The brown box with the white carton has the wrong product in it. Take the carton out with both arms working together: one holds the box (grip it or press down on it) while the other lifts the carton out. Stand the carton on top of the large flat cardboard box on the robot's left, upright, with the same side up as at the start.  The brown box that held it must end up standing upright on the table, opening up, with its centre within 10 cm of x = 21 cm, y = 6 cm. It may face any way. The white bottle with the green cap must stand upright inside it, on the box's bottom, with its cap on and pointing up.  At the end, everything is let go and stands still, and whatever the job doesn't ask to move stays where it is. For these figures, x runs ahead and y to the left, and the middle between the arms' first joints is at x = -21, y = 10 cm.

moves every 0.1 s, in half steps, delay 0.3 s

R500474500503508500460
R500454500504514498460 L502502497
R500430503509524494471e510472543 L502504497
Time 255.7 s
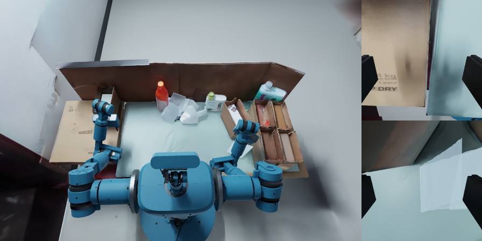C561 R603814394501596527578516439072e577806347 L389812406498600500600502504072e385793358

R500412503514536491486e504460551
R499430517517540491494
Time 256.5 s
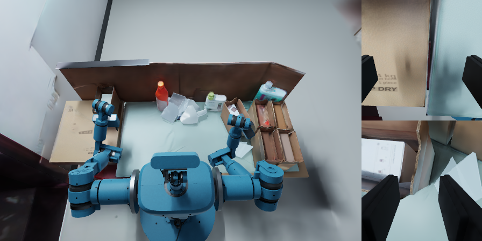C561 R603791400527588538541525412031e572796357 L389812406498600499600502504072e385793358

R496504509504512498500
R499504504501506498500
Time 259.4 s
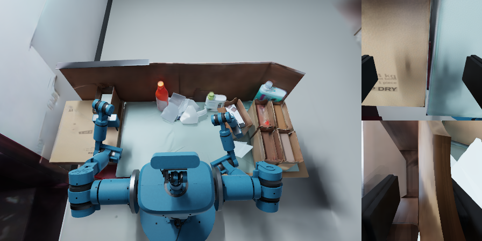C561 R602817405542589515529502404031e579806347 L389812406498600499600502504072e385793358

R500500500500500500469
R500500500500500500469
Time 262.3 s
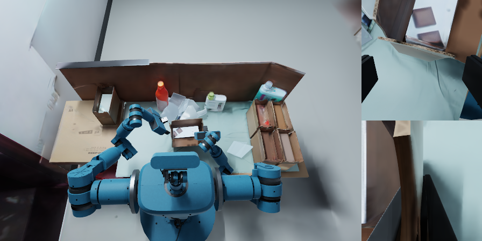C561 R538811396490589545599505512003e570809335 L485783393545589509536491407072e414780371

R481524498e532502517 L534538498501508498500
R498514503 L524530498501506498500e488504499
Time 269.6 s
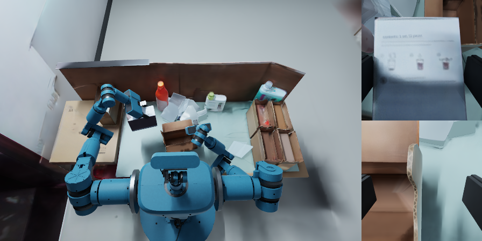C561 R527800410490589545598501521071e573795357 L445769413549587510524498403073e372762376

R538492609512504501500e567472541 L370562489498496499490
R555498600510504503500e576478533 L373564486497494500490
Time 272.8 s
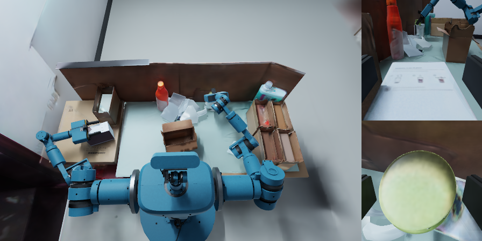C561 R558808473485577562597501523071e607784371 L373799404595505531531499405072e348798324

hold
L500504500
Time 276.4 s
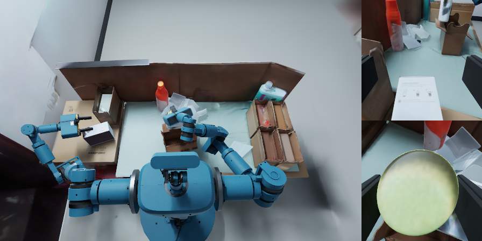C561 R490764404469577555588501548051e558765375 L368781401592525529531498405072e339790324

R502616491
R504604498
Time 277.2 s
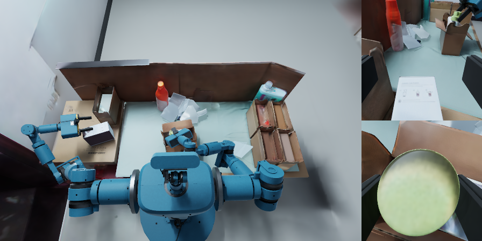C561 R491803393468577555587501549051e574789364 L368781401592525529531498405072e339790324

hold
hold
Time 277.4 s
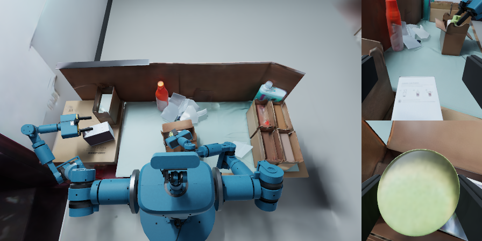C561 R491805393468577555587501550051e575790363 L368781401592525529531498405072e339790324

hold
R500500500500500500522
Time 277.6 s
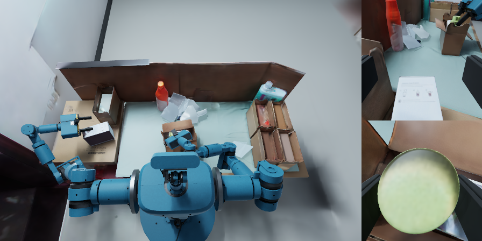C561 R490805393467576555586500551051e575790362 L368781401592525529531498405072e339790324

R500500500500500500521
R502502501500500500516
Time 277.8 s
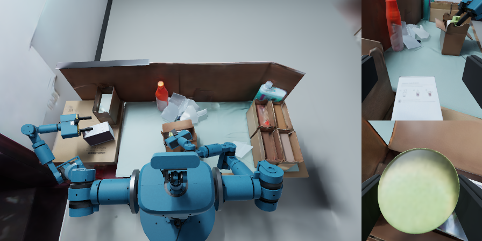C561 R490805393467576555586500551051e575790362 L368781401592525529531498405072e339790324

hold
hold
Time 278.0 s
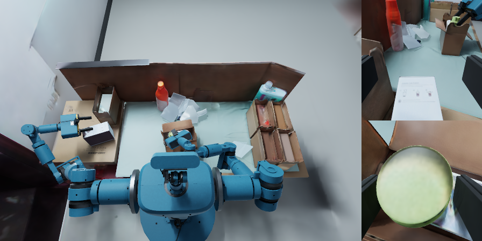C561 R490805393467577555586501550063e575790362 L368781401592525529531498405072e339790324

hold
hold
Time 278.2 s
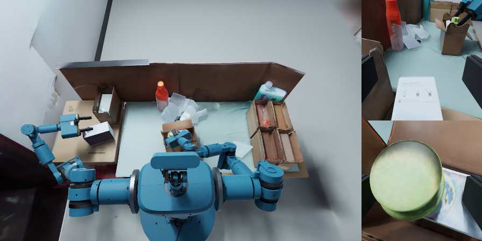C561 R491806393467577555586500550071e575790362 L368781401592525529531498405072e339790324

R501478496
R500456493
R504434495
R511418498
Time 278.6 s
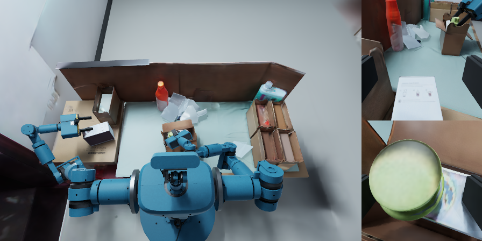C561 R491805393468577555587500550071e575790363 L368781401592525529531498405072e339790324

R517426501
R523438503
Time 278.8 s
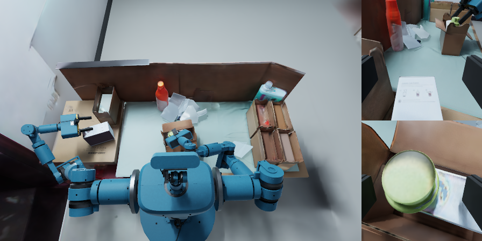C561 R492800392468577555587500550071e573788364 L368781401592525529531498405072e339790324

R522456504
R519468505
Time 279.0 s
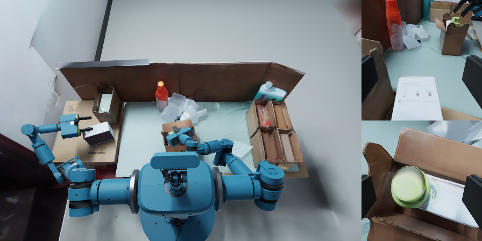C561 R493792392468577555587500550071e570784366 L368781401592525529531498405072e339790324

R510484503
R502496501
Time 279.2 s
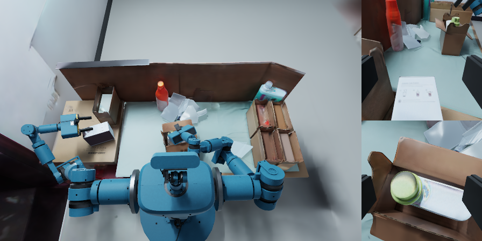C561 R496786393468577555587500550071e569782368 L368781401592525529531498405072e339790324

hold
hold
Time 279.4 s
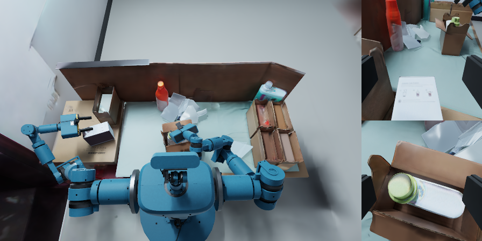C561 R498783393468577555587500550071e569780369 L368781401592525529531498405072e339790324

hold
hold
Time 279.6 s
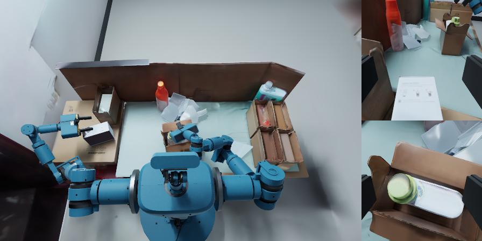C561 R498783393468577555587500550071e569780369 L368781401592525529531498405072e339790324

hold
hold
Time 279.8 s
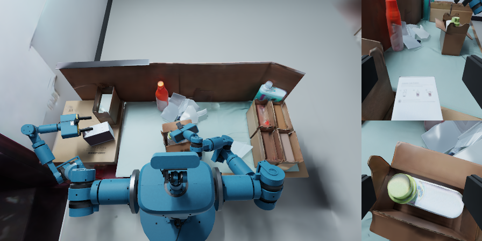C561 R498783393468577555587500550071e569780369 L368781401592525529531498405072e339790324

hold
hold
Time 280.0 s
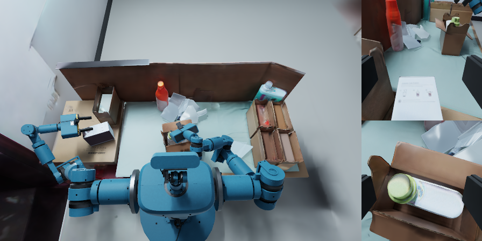C561 R498783393468577555587500550071e569780369 L368781401592525529531498405072e339790324

hold
hold
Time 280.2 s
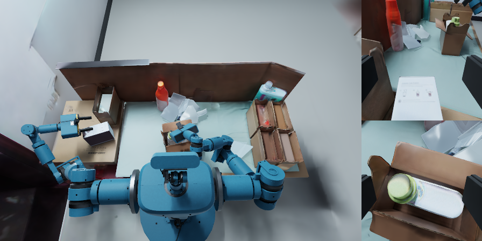C561 R498783393468577555587500550071e569780369 L368781401592525529531498405072e339790324

hold
hold
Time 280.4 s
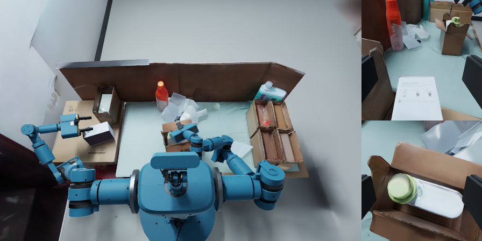C561 R498783393468577555587500550071e569780369 L368781401592525529531498405072e339790324

done
